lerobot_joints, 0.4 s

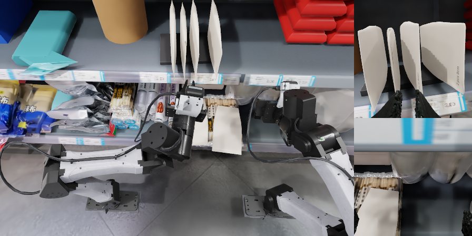R joints 22 53 66 -48 18 13, 279 -257 310, 84 0 -55, -2 -100 -2, 94. L joints -77 76 66 41 -68 35, 226 25 460, 98 -12 19, -10 -99 -11, 15. Camera -148 39 915, 51 3 -86, 4 -100 -1
{"right_j1.pos": 21.6, "right_j2.pos": 53.0, "right_j3.pos": 66.3, "right_j4.pos": -47.9, "right_j5.pos": 18.0, "right_j6.pos": 13.1, "right_grip.pos": 100, "left_j1.pos": -77.4, "left_j2.pos": 75.7, "left_j3.pos": 65.5, "left_j4.pos": 41.2, "left_j5.pos": -68.0, "left_j6.pos": 35.2, "left_grip.pos": 16}

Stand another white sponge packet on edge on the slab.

{"right_j1.pos": 21.6, "right_j2.pos": 53.0, "right_j3.pos": 66.3, "right_j4.pos": -47.9, "right_j5.pos": 18.0, "right_j6.pos": 13.1, "right_grip.pos": 100, "left_j1.pos": -80.9, "left_j2.pos": 77.2, "left_j3.pos": 61.3, "left_j4.pos": 37.9, "left_j5.pos": -70.8, "left_j6.pos": 39.9, "left_grip.pos": 23}
